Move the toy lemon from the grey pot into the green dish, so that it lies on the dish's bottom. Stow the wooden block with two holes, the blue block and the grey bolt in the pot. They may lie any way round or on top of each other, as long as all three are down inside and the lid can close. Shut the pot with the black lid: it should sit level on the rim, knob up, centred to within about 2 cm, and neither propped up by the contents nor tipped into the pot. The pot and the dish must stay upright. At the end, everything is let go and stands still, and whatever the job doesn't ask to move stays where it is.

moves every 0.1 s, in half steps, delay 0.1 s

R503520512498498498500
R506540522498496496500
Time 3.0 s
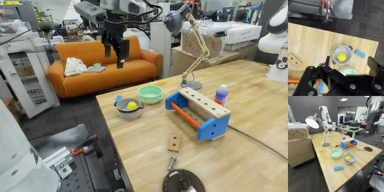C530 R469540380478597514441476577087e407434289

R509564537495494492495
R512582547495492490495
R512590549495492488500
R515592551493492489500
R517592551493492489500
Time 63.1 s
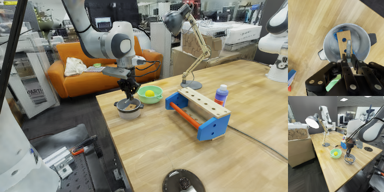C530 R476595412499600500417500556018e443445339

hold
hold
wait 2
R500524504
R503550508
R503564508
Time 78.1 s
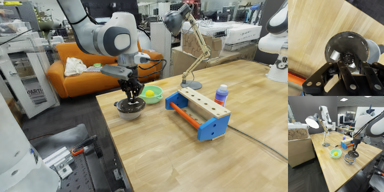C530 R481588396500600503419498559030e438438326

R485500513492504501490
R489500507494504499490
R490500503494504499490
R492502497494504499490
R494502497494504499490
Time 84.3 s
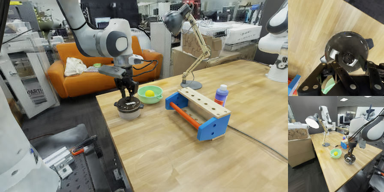C530 R474592408499600500420500560052e440442335

R495408490500500500524
R495378492498500500524
R493378495498500502533
R494390497498500502524
R492430497498500504515
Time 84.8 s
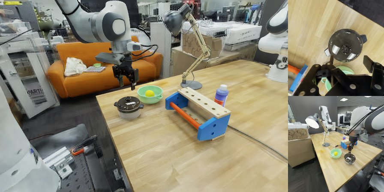C530 R475576408502600500420501561077e434437326

R492464499498500504506
R492490499499500506500
R492502499499498506500
R492506499497498506500
R492506499497498506500
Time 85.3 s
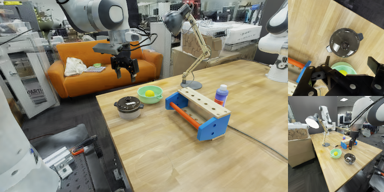C530 R475569407502600501421501561087e430435320

R494504503
R498502504
R503502506
R503502506
R503502506
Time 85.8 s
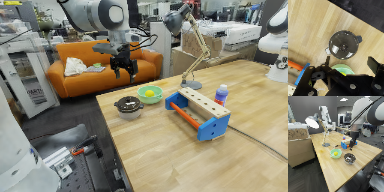C530 R474569407500600499420500560087e431435321

R503502506
R500502504
hold
hold
hold
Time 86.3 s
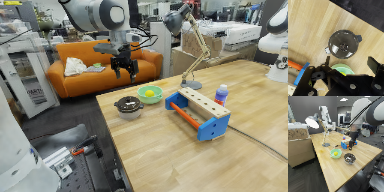C530 R474570408500600499420500560087e431435321

hold
hold
hold
hold
hold
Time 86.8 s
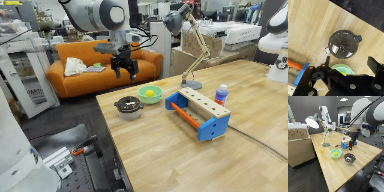C530 R474570408500600499420500560087e431435322

hold
hold
hold
hold
hold
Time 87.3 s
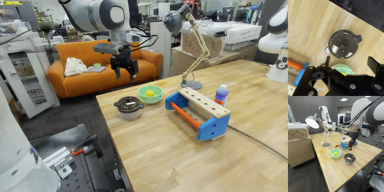C530 R474570408500600499420500560087e431435322

hold
hold
hold
hold
hold
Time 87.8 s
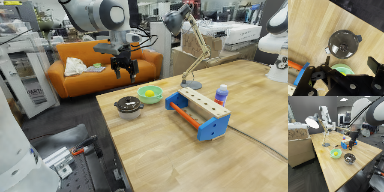C530 R474570408500600499420500560087e431435322

done
